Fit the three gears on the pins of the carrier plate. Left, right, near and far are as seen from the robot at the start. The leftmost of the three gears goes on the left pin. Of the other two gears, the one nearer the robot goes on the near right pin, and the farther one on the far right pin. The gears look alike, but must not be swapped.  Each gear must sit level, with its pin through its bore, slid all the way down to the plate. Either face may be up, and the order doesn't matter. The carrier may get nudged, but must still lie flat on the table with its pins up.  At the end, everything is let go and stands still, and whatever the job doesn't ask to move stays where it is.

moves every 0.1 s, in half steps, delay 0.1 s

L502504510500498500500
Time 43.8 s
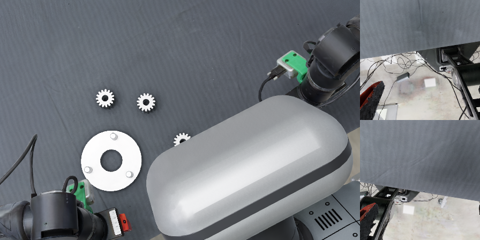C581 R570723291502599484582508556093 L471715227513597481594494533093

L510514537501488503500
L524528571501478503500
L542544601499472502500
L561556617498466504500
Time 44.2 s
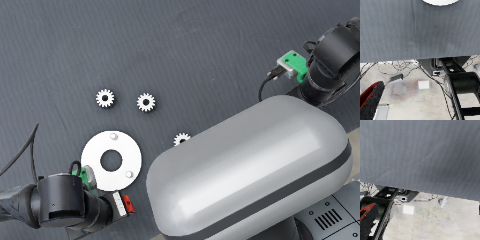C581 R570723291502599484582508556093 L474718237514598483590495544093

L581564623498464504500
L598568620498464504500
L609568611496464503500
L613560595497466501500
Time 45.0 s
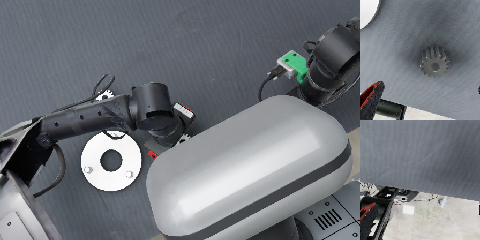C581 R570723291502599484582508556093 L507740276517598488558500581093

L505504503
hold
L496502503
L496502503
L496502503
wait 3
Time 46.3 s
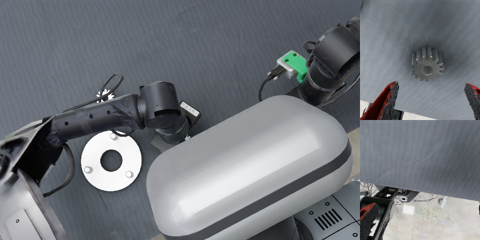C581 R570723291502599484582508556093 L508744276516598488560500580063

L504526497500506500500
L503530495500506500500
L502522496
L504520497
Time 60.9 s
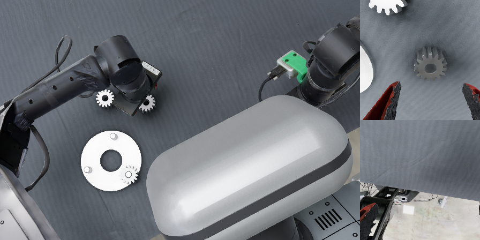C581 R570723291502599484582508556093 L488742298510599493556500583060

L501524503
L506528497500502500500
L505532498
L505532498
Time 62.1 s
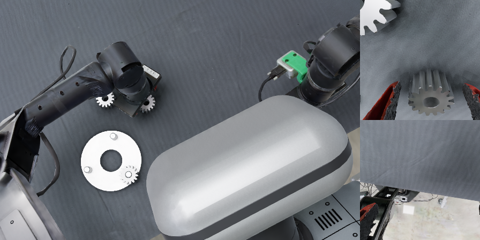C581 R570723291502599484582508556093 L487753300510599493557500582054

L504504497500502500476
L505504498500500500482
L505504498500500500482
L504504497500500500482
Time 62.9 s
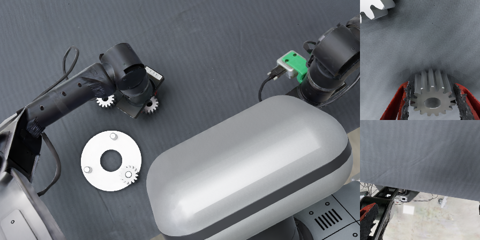C581 R570723291502599484582508556093 L489752298511599493558500582042

L480434503
L476446499
L480470499
L485484503
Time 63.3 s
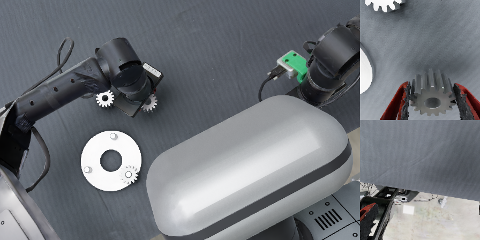C581 R570723291502599484582508556093 L488742298511599493558499581042

L489490503
L489490503
L489490503
L492492503
L496494500
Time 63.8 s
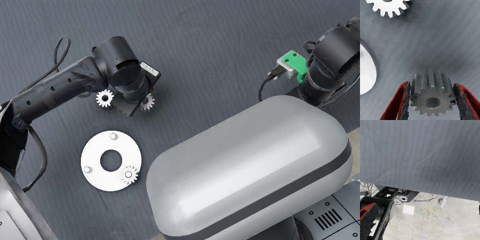C581 R570723291502599484582508556093 L487741298510599493558500582042

hold
hold
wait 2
L476500481
L426500435
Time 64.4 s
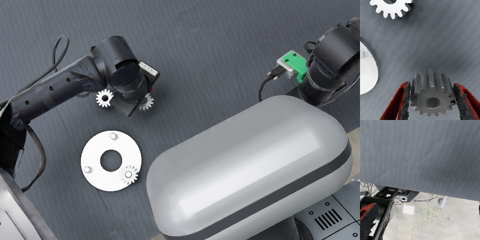C581 R570723291502599484582508556093 L486741297510599493558500582042

L383500395498496499490
L391502401497492501490
L442504447497494501490
L490504484
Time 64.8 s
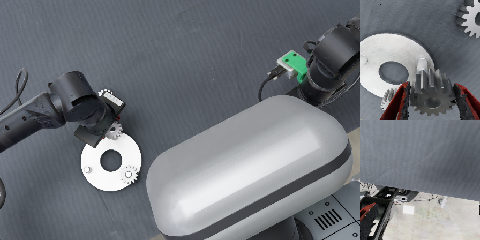C581 R570723291502599484582508556093 L468740281509599492555501583042

L507504499
L507504499
L507504499
L507504499
L504502500
hold
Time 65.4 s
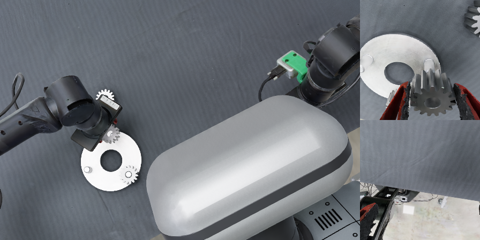C581 R570723291502599484582508556093 L468740280510599492556501583042

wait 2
L502504501
L500506500
L500508500
L499506502
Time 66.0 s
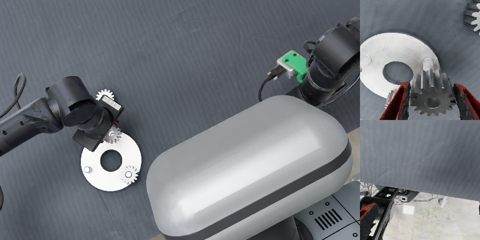C581 R570723291502599484582508556093 L469741280510599492556501583042

L499506502
L499506502
L498506499
L497504501
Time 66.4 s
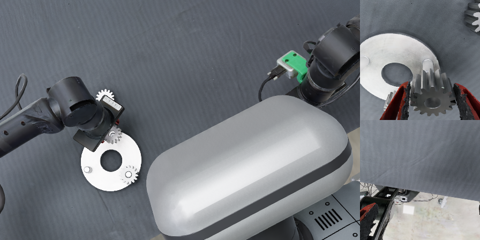C581 R570723291502599484582508556093 L469742280510599492556501583042

L497504501
L497506501
L498506499
L499506502
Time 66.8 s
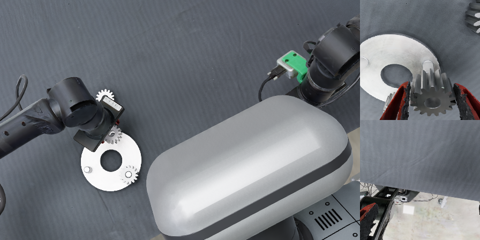C581 R570723291502599484582508556093 L469743280510599492556501583042

L499506502
L497506501
L498504499
hold
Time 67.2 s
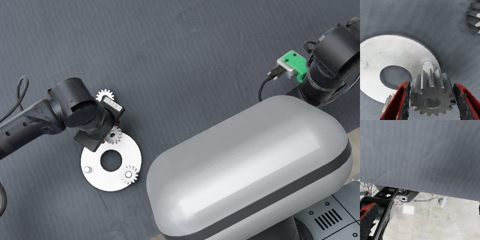C581 R570723291502599484582508556093 L469744280510599492557501582042

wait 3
L496502500
L496504500
L494506499
L494506499
L495504497
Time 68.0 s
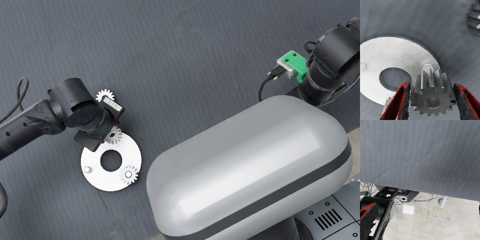C581 R570723291502599484582508556093 L469744280510599492557500582042

L494504499
L494506499
L496506500
L496508498
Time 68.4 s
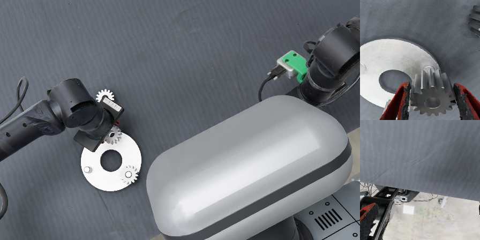C581 R570723291502599484582508556093 L468745280510599492557500582042

L496512498
L496514500
L495516502
L495512502
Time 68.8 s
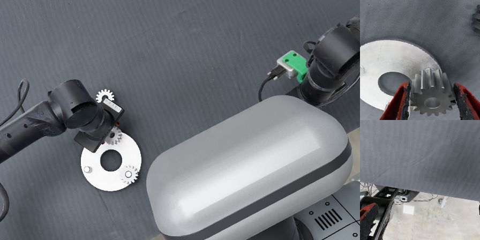C581 R570723291502599484582508556093 L468747280511599492557500582042

L497508501
L497508501
L496508500
L496506500
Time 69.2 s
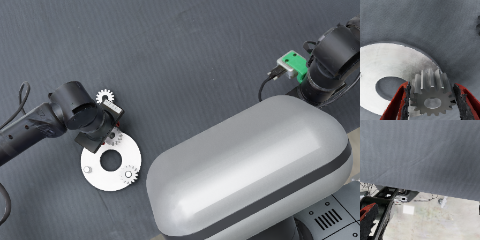C581 R570723291502599484582508556093 L468749280511599492556500583042

L497506501
L497506501
L497506501
L497506501
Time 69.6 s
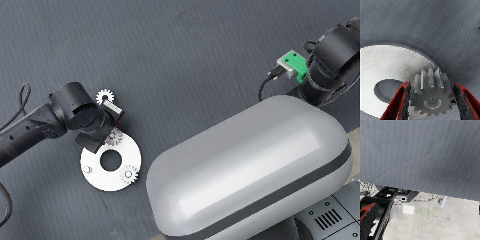C581 R570723291502599484582508556093 L468750280511599492556500583042

L497506501
L497504501
L497504501
L497506501
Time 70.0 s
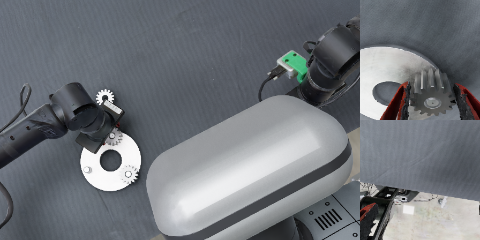C581 R570723291502599484582508556093 L468751280511599492556500583042

L497506501
L497506501
L496506503
L496506503
L496506503
L496506503
L496506503
L496504503
L496504503
L496506503
L496504503
L496502503502500501514
L496502503502500501514
L498498499500500500516
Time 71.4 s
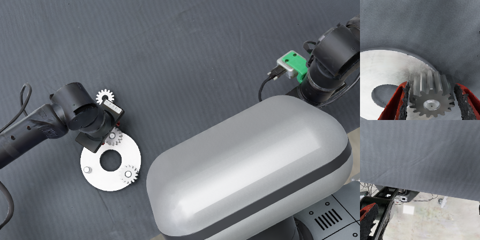C581 R570723291502599484582508556093 L467752281510599494556500583053

L502494496498500499508
L500472496
L500452496
L499434506
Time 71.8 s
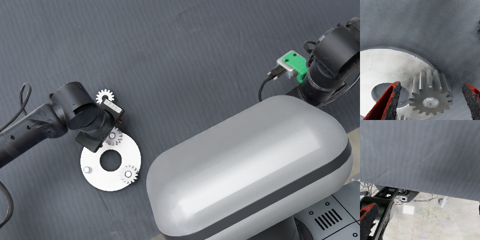C581 R570723291502599484582508556093 L468748281511599493557500582060

L494430512
L494456508
L497482501
L502496492
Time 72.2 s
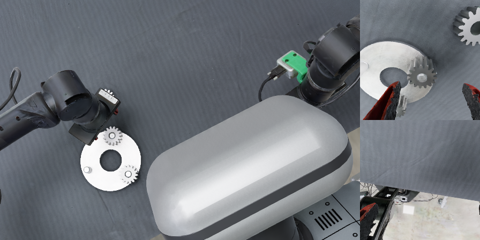C581 R570723291502599484582508556093 L467739284510599494557499582060

L500498491
L500498491
L502498492
L501498494
hold
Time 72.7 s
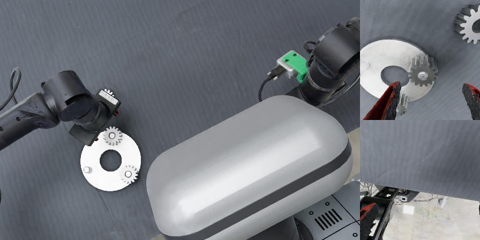C581 R570723291502599484582508556093 L467739283510599494557499582060

hold
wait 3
L498502512
L494508542
L490512576
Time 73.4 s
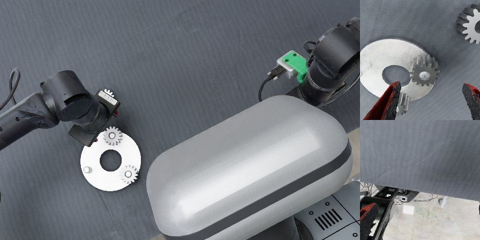C581 R570723291502599484582508556093 L466740284510599493556501583060

L497512593
L501508590
L505502564
L509500530
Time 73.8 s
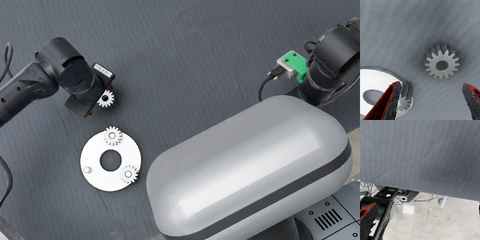C581 R570723291502599484582508556093 L464743300510599492556501583060

L508498511
L503498506
L502498505
L502498505
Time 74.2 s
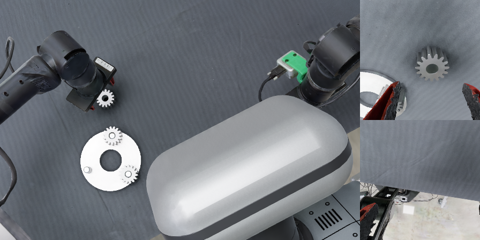C581 R570723291502599484582508556093 L464743300510599492556501583060

L503498504
L503498504
hold
hold
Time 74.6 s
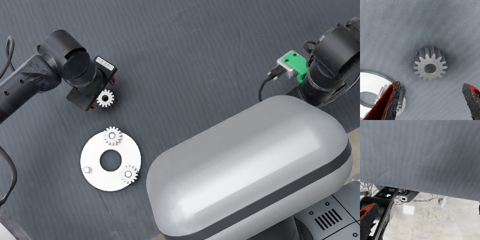C581 R570723291502599484582508556093 L465742301510599493556500583060

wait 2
L500512500500504500500
L497524501500506500500
L500526500500504500500
L502530496500504500500
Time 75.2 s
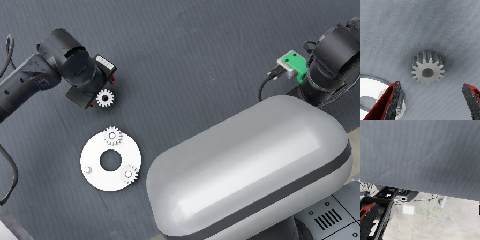C581 R570723291502599484582508556093 L464744302510599493559500581060

L501532498
L501532498
L502532496
L505532496
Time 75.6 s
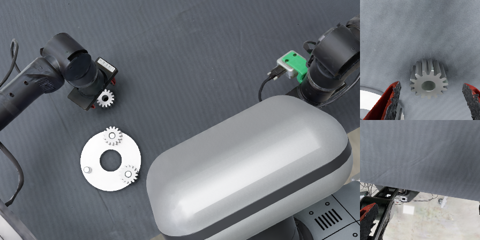C581 R570723291502599484582508556093 L464749302510599493560500580060

L503528495
L502522496
L501514498
L502508496
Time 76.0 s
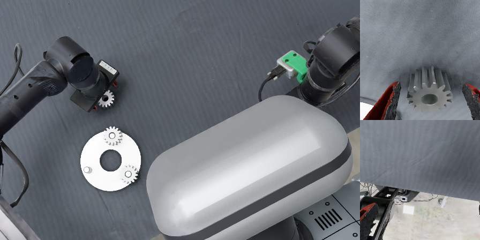C581 R570723291502599484582508556093 L464753302510599493560500580060

L504506497500502500462
L502506496500502500462
L504506497500502500476
L502506496500500500482
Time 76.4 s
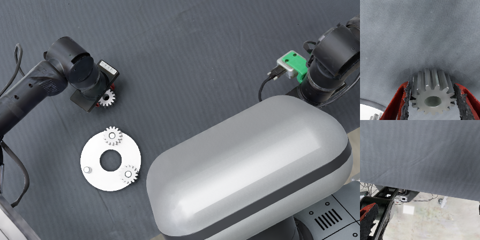C581 R570723291502599484582508556093 L464753302510599493560500580042

L502506496498500499482
L502506496498500499482
L504488497
L504472497
L499450497
L492432498
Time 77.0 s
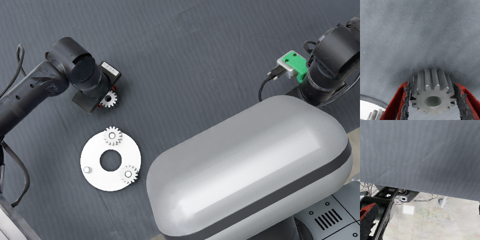C581 R570723291502599484582508556093 L467751300511599491561500579042

L481428502
L479436496
L487460495
L488478501
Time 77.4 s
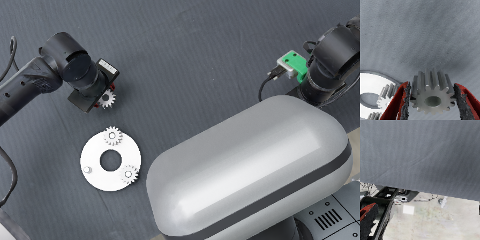C581 R570723291502599484582508556093 L465742300511599492561500579042

L492488503
L492488503
L492488503
L492488503
L492488503
L495492502
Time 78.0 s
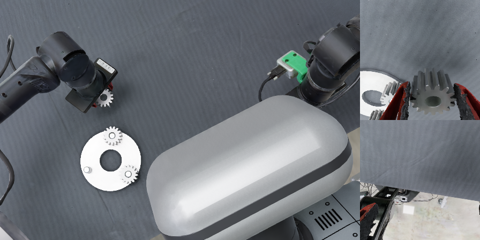C581 R570723291502599484582508556093 L464741300510599493561500580042

hold
hold
hold
L496500491
L486504466
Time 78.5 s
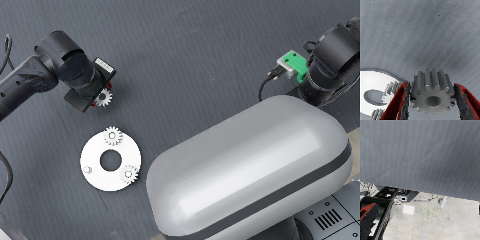C581 R570723291502599484582508556093 L464740299510599493561500580042

L473510430500498500490
L464514396499494502490
L462512377497494501490
L469508369498494499490
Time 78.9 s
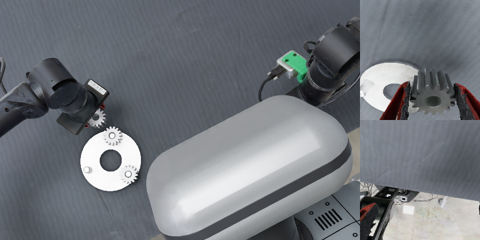C581 R570723291502599484582508556093 L460741282510599493559500581042

L476502377498494499490
L481498398
L489500434500496500490
L495502470
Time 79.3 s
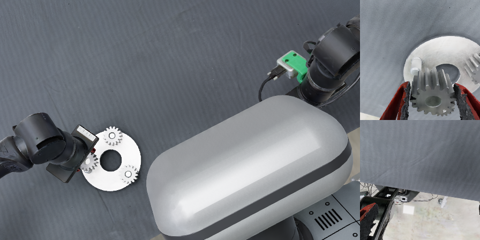C581 R570723291502599484582508556093 L456740262510599493556500583042

L500504491
L503504499
L503504499
L503504499
L503504499
L503502499
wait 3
L500504500
L498506499
L498506499
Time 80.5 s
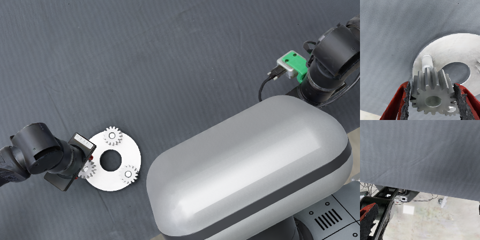C581 R570723291502599484582508556093 L456740261510599493556500583042

L497506501
L497506501
L497504501
L497504501
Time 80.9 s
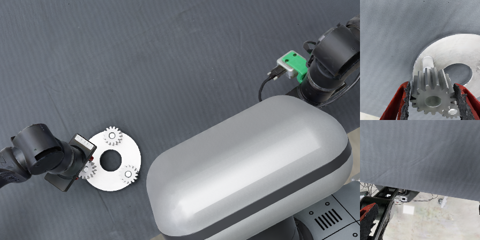C581 R570723291502599484582508556093 L456742261510599493556500583042

L495504502
L496506500
L497506501
L497506501
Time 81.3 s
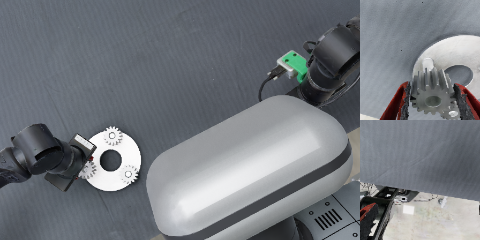C581 R570723291502599484582508556093 L455742261510599493556500583042

L497504501
L498504499
L497506501
L497504501
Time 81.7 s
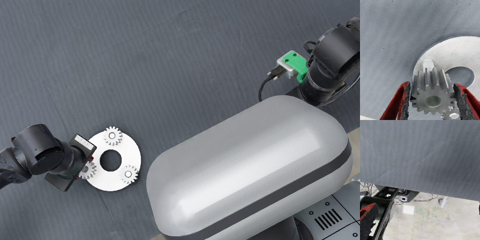C581 R570723291502599484582508556093 L455743261510599493556500583042

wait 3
L498502499
L498504499
L498504499
L498504499
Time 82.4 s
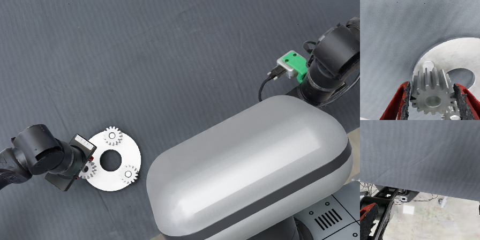C581 R570723291502599484582508556093 L455744261511599493556500583042

L498504499
L498504499
L498504499
L498504499
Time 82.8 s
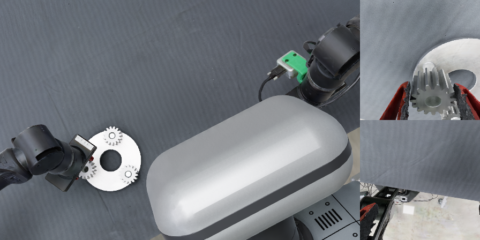C581 R570723291502599484582508556093 L455745261511599493556500583042

L498510499
L498512499
L500512500
L499514502
